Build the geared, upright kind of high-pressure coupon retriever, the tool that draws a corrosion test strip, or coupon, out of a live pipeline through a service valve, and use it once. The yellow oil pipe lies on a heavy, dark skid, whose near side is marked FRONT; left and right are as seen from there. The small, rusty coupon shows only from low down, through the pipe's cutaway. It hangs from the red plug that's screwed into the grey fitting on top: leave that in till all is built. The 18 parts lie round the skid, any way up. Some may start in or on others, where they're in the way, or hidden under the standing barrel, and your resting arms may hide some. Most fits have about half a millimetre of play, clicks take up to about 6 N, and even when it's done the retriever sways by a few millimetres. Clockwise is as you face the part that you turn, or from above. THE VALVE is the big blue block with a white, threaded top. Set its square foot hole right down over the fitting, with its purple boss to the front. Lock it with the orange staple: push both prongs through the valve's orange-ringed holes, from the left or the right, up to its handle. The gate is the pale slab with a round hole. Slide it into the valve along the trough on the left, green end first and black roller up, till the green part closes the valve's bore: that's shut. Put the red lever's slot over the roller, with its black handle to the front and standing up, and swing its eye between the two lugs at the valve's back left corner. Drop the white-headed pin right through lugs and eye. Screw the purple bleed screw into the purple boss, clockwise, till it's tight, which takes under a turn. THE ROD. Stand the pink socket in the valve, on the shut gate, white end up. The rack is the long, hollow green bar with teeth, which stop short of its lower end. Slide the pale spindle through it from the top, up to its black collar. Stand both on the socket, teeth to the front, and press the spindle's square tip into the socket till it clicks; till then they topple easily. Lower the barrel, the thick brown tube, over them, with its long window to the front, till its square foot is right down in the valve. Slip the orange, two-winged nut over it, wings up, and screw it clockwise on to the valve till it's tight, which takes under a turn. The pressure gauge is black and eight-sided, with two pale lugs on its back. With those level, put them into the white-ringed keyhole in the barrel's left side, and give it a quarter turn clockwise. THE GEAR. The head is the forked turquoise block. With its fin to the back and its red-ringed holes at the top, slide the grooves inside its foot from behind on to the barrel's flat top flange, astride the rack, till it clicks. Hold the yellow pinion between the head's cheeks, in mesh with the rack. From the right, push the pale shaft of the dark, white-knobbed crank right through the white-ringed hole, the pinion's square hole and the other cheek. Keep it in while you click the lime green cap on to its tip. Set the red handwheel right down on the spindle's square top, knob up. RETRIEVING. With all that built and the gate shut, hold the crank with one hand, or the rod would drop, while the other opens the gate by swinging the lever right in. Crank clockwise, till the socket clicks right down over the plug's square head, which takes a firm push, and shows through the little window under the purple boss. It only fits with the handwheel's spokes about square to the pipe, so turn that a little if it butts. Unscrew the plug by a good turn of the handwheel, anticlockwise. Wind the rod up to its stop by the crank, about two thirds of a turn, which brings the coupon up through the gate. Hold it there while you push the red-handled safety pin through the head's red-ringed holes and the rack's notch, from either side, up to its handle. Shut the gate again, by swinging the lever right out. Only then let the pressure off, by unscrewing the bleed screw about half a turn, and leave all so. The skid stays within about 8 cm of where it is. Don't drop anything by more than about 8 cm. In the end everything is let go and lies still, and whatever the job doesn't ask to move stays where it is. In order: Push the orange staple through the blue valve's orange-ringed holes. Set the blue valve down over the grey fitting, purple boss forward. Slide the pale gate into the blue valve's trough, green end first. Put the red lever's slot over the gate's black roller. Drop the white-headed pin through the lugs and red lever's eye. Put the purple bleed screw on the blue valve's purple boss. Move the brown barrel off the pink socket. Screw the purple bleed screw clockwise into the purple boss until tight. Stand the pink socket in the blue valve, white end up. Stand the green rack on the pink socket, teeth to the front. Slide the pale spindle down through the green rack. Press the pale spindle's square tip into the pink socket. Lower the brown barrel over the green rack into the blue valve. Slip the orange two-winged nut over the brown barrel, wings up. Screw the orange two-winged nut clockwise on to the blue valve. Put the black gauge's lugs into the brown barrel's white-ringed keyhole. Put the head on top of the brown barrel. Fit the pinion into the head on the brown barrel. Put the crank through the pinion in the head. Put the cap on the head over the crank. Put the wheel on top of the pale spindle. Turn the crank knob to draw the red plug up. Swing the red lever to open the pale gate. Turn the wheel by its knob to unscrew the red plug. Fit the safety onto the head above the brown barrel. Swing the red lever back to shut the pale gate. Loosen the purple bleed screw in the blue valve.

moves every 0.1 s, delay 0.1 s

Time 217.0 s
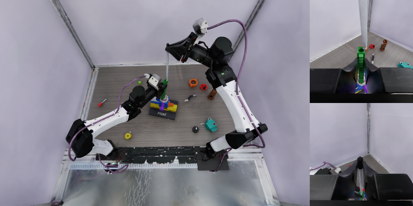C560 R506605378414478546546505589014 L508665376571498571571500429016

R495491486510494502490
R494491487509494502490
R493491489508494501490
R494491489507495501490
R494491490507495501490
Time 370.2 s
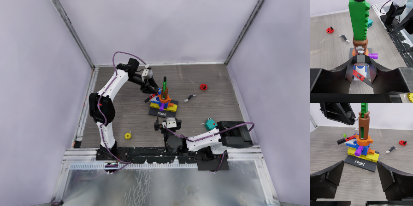C560 R506693339490498600600497510087 L498683375592528474473498404040

L502501504
L502501504
L502501503
L502501503
L501502502
L501502502
hold
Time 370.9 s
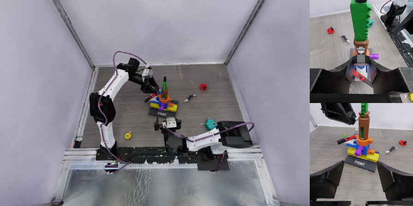C560 R506693339490498600600497510087 L499683376592528473473498404040

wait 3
L502500500
L505499500
L507499499
L508499499501499499490
L507500499
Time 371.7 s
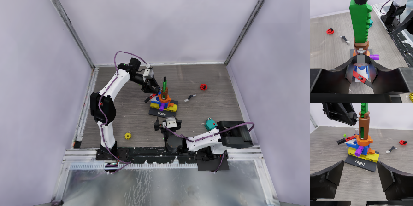C560 R506693339490498600600498510087 L500683375592528473472499404040

L506501497
L503501498
L501501498
hold
L500501498
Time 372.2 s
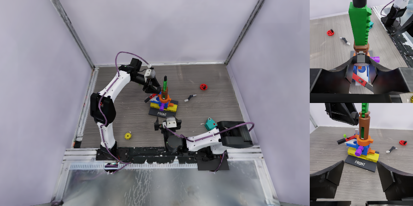C560 R506693339490498600600498510087 L502683375593526473472499404040

L500501498
L500501498
hold
hold
hold
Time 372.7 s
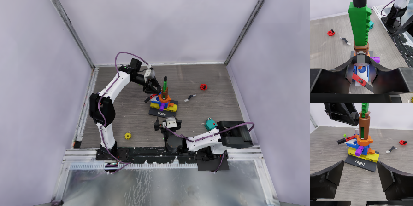C560 R506693339490498600600498510087 L502683375593526474473500404040

hold
hold
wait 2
L501500501504501500490
L501500503509501498490
L502500503512501498490
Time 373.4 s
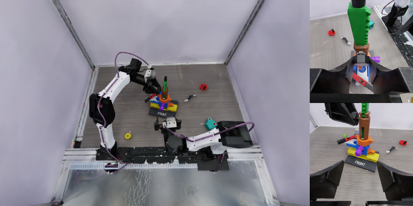C560 R506693339490498600600498510087 L502683375593527474473501404040

L502500503515501497490
L502499504516501496490
L503499505516501496490
L503499505517501495490
L503499505517501495490
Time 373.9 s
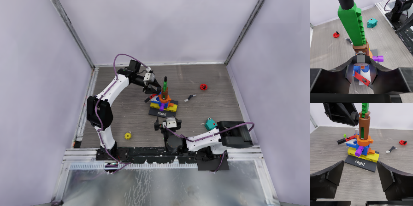C560 R506693339490498600600498510087 L502683375593528477473513405040

L502499504517500495490
L502499505518500495490
L503498506520500495490
L503498507521501494490
L503498506522501494490
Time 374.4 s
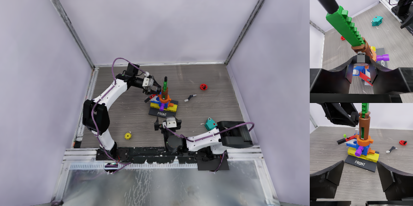C560 R506693339490498600600498509087 L502682375595527483475533409040

L503497506523501494490
L503497506524500494490
L503497506524500494490
L502497506524500493490
L502496506524501494490
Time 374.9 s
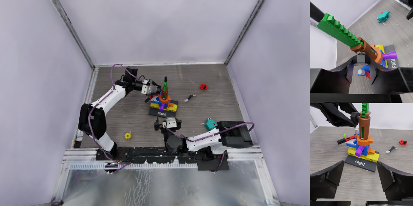C560 R506693339490498600600498509087 L502682375596524489477556420040

L503496506523501494490
L503495506523501494490
L502495505524500493490
L502495505524500493490
L502495505524500493490
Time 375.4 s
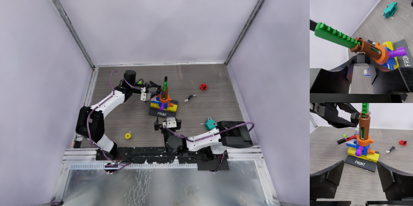C560 R506693339490498600600498509087 L502682375598520494481574436040

L502495505524500494490
L502495505524500494490
L502494504524500494490
L502494504524500494490
L502494504524500494490
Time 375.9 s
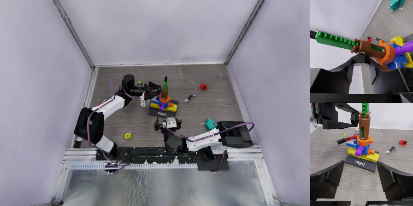C560 R506693339490498600600498509088 L502682375599514498486588454040

L502494503524500493490
L502494503524500493490
L501494504524500493490
L502494504524501493490
L502495504524501494490
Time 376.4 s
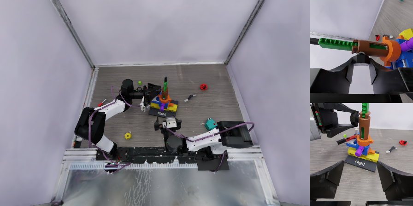C560 R506693339490498600600498509088 L502681375600508501493597478040

L502495503523501494490
L501495503521501495490
L501495503520500495490
L501497503518500495490
L501499504516500496490
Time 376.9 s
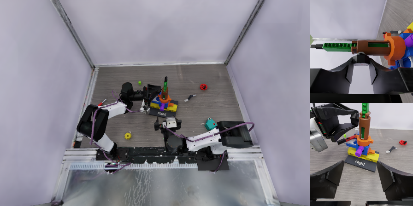C560 R506693339490498600600498509088 L502681375600502502498600498040

L501499504512501497490
L501499503509501498490
L501500503506501499490
L501500503505500499490
L501500503505500499490
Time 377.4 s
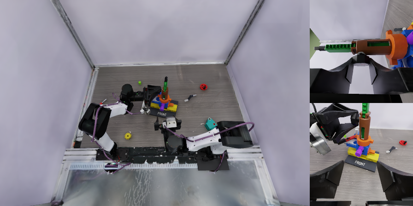C560 R506693339490498600600498509088 L502681375600500502500600506040

L501500504505500499490
L501499503504500499490
L501500503504500499490
L501500503503500500490
L501500503503500500490
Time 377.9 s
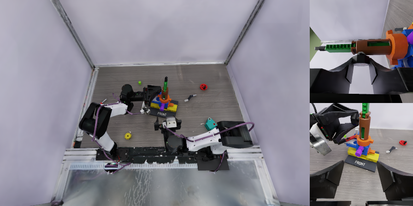C560 R506693339490498600600498509088 L502681375600499502501600507040

L501500503503500500490
L501500503503500500490
L501500503503500500490
R509504509499500487500 L500500502502500500490
R517507518499500473500 L500500500500500500490
R529509532495499464500 L500500501500500500514
R534512540491498461500 L500500501500500500514
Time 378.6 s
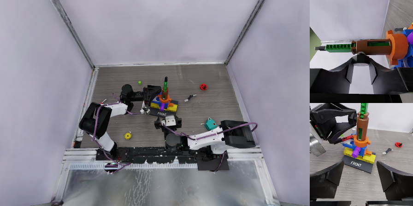C560 R508693341492498600599490508088 L502681375600499501501600507040

R542519543486497459500 L480501501501500501514
R548525543481496460500 L460503501
R555530536476495462495 L462504500
R559531530473495465495 L471499501
R558529520471494471495 L489494497
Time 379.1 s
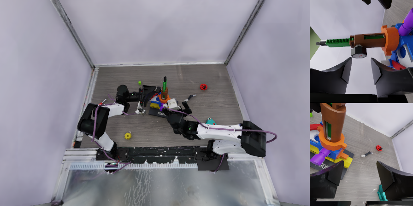C560 R527696359500515599588454507087 L496683375600500502500600507052

R557529513471494476500 L496496496
R554529503470494481500 L496497498
R551528497470494485500 L496497499
R552529487467494489500 L497498499
R555530481465494492500 L498500500
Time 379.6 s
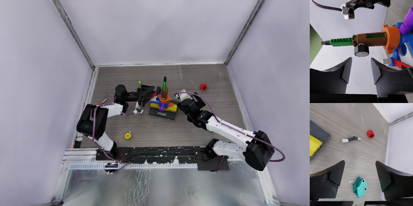C560 R555705366511548587575438524083 L494681374600499500501600510052

R556531468462495498495 L498503501497499500500
R554531459460495503495 L498505502497499500500
R544529449461497510495 L498504502497499500500
R536527442462498516500 L498502503
R521525440466500522500 L499501503
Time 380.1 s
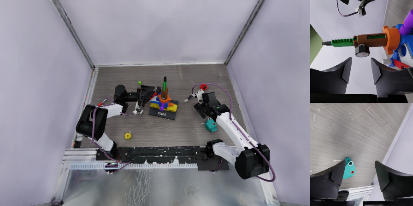C560 R581714355515580558579454542078 L493681373600499500501600509052

R510522441471502525500 L499501503
R498523448477502526500 L500501502
R490525453481503525500
R487519468487500518500 L500501502
R486516479491497512500 L500502502
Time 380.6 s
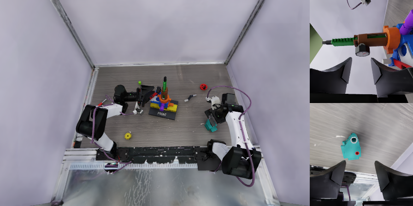C560 R589720337499594533591488539077 L493681374600499500501600508052

R486514485493495508500 L500502502
R488513488494496506500
R491512489494496505500
R492512489494497504500
R493510490495497503500
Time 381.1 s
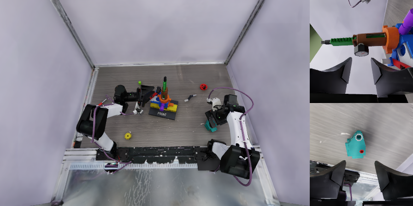C560 R587722334492595530592495540077 L493681374600499500501600508052

R496506494497498502500
R498502498
hold
hold
hold
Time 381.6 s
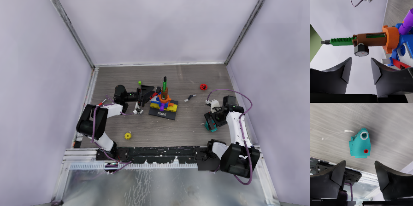C560 R585724332489596526591499542077 L493681374600499500501600508052

R500503502
R500505503
R499508504
R500508506
R500508508503500499500
R501508509504501499500
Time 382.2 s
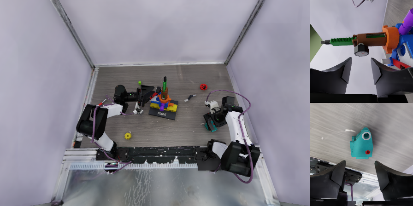C560 R585726331488596523590501543077 L493681374600499500501600508052

R500508509504501499500
R500508510504501499500
R500507510503501499500
R500508510503502499500
R501508510503502499500
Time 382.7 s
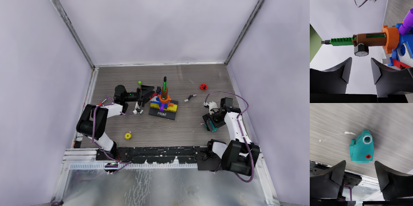C560 R584730332488596524590500544077 L493681374600499500501600508052

R501508509503502499500
R501507510503503499500
R501507510503503499500
R501507509503503499500
R501508507502503499500
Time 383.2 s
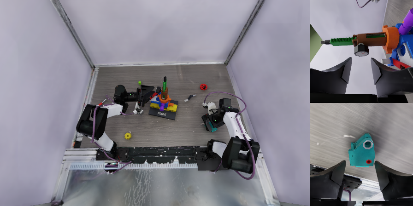C560 R584733333488596524590501544077 L493681374600499500501600508052

R501505507502503499500
R501502507502502499500
R501500507503502499500
R502499506503503499500
R502499506503503499500
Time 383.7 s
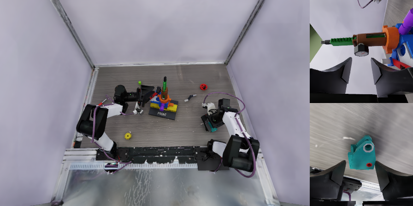C560 R584735333487596524590501544077 L493681374600499500501600508052

R502499505502503499500
R501499505502502499500
R501499503
R501499502
R502500501
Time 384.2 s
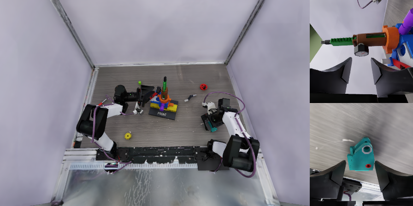C560 R583735335488596525590500543077 L493681374600499500501600508052

R502500500
hold
hold
hold
hold
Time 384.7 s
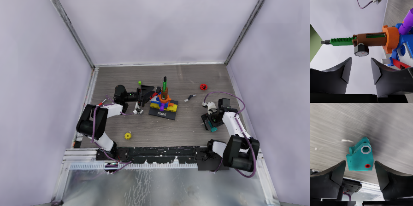C560 R584735335489596526591499542077 L493681374600499500501600508052

hold
R500500499500500500460
R500500499500500500460
R500500500500500500460
R500500500500500500460
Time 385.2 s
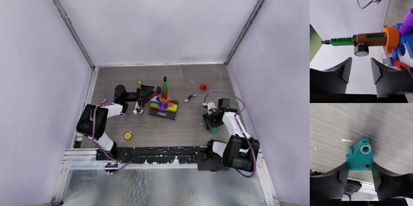C560 R584735335489596526591499542056 L493681374600499500501600508052

R500500500500500500460
R500499500500500500460
L499498497486494498500
L497497494472488495500
L496497488462485494500
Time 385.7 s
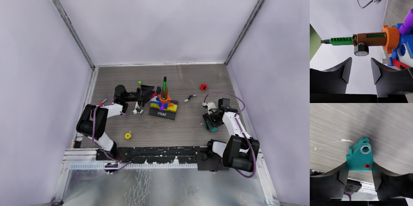C560 R584735335489596526591499542057 L493681375600499503501600503052

L496498483458483493500
L498501481457484493500
L497509483454483493500
L496517485451482494500
L495520485449481494500
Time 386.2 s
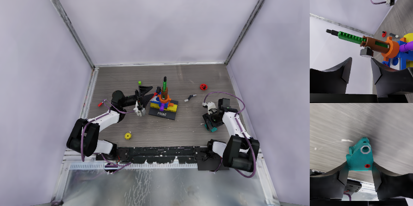C560 R584735335489596526591499542057 L492676369598495519511595470052

R500483499 L494520484449481495500
R500466498 L493522483448481495500
R477456501506489505490 L493523482449481495500
R454452507514479509490 L494520482450481495500
R433458505517470512490 L495513483452481494500
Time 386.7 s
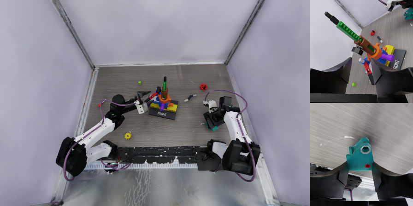C560 R582727335488595529589497546057 L490677362592504539528563427052

R424462503517467515490 L494506483454480494500
R424460507518467516490 L494504482454480493505
R425458511520468517490 L494505480454481493505
R423455513522468518490 L494506478455481493500
R421451517525468519490 L494506477455481493500
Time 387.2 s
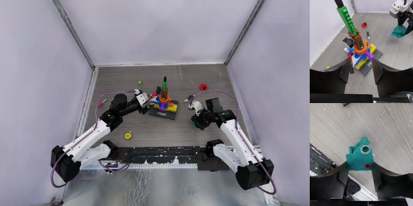C560 R557716335461585535560494580057 L489677355584521550547518414057

R418447518526467519490 L495504476456481493500
R417444519527466520490 L495501476457482493500
R416444518527465520490 L496500477457482493500
R416443517527464521490 L497502476457482493500
R419446515526464519490 L498502476457483493500
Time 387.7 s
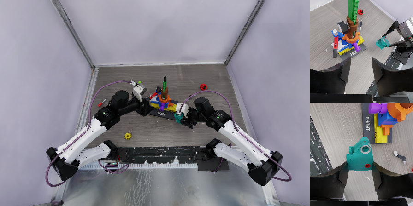C560 R530703337434568531525481595057 L487674348576539552563474427057

R421445513526465519490 L499503475458483494500
R429447511524468518490 L499502477461485494500
R435449510522471518490 L499500478464486494500
R453458508517480515490 L500499481469488495500
R468466506513486512490 L501495482474491494500
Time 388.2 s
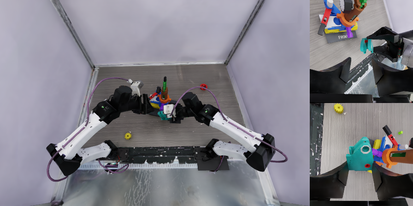C560 R509695339419556516496467594057 L487675342569556545572445458057

R480472504510491510490 L503495487482494495500
R484474504508494509490 L503498491489497496500
R485475505508495509490 L503499494494499497500
R485476505507495508490 L503498496497500497500
R487478504506496507490 L503497497498501497500
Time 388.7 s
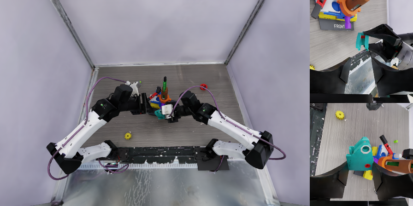C560 R504692340415551512489460591057 L486675338567563539573436477057

R490485503504497505490 L503497498499501497500
R495494501502498503490 L503497498
L502498499
R501504500 L502498500
R502505500 L501498500
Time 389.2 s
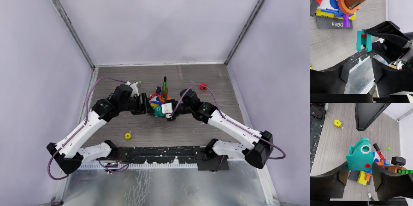C560 R500686341411544511489454588057 L487674337568563537572434478057

R502505500 L501498501
R502505500
R502505500
R502505500
R502505500
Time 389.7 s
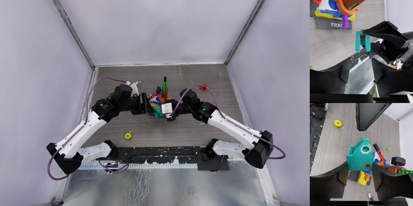C560 R500686341411544511488454588057 L487674337569562538571434478057

R502505500
R502505500
R502504500 L500502500
R502504500 L504503503
R502504500 L509505506501500501500
R502504500 L512507508
R502503500 L514510509
R501502500 L513512509
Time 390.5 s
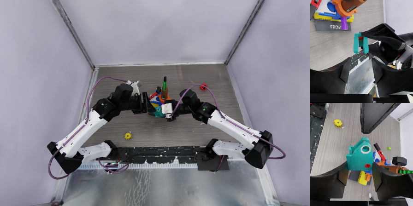C560 R500686341411545511488455588057 L489674338570561538571433477057

L512512508
L508511506
L507512506500498503500
L507513506499498503500
L507514505499498503500
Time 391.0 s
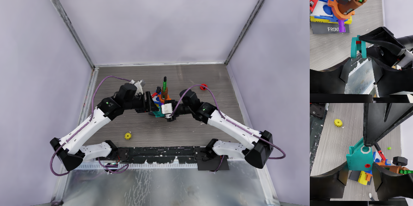C560 R500687341411545511488455589057 L492675340571560538570433476057

L507515505499498503500
L506516505499499503500
R500498500 L506515505499499503500
R499496500 L505514504499499503500
R498495499 L504512503
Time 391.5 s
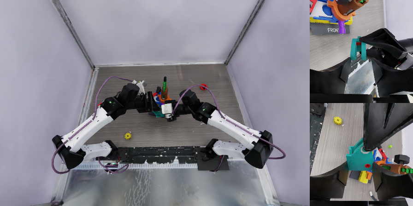C560 R502688342412547512489456589057 L494677341570561538571433477057

R497494499 L503511502
R496494499 L503510502
R497494499 L503510502
R497494499 L503510502
R497494499 L502510502
R496493499501499502490 L502508502
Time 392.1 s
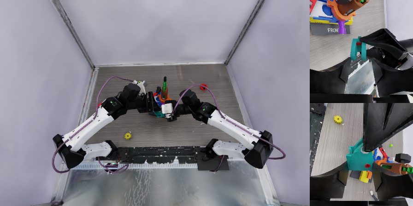C560 R502689342413548512489457589057 L495678341569561538571434477057

R495492500502499503490 L501506502
R494491500502498503490 L500504501
R494491500502498504490 L500502501
R494491499502498504490
R494490499502498504490
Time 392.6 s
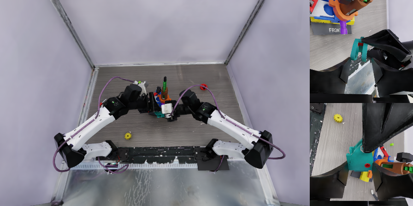C560 R503690342414549512489458590057 L495680342568563538573435478057

R494491499502498504490
R495491499502498503490 L500499499500500499509
R495491499502498503490 L499499499500500499509
R495492499502498503490 L498499499500500500513
R496493499502498502490 L496500498500501500507
R497494499 L495501498499500501511
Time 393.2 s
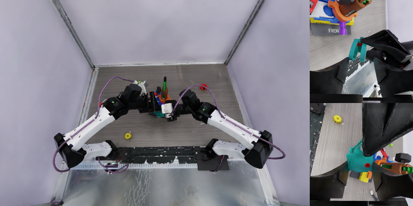C560 R502689342413548513489457589056 L495679342569562539572434477069

R497494499 L494502498499500501507
R498495499 L494502498499500502505
R498495499 L494504498
R499495499 L494504498
R499495499 L494504498
R499496499 L494504498
R499496500 L495504498
R499496500 L495504498
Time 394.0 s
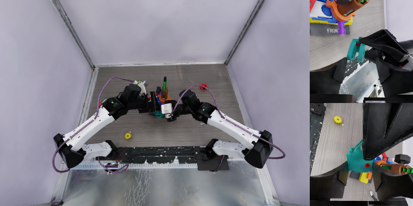C560 R502689342413547512489456589056 L495678341570561538571433477077

R500496500 L496504498
R500497501 L496503499
R500497501 L497504499
R504504503500503498490 L498502500
R516529506495508490490 L499496501
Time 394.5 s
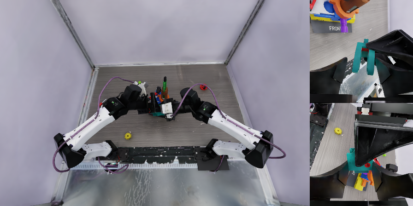C560 R497680340407537507487450586056 L494680341568564537573435478077

R519542506491510486490 L500492502502500497500
R519542506491510486490 L501492502502500497500
R518539505492509486490 L501492501502500497500
R515532504493507488490 L502492500502500497500
R511522503495506492490 L502493499502500498500
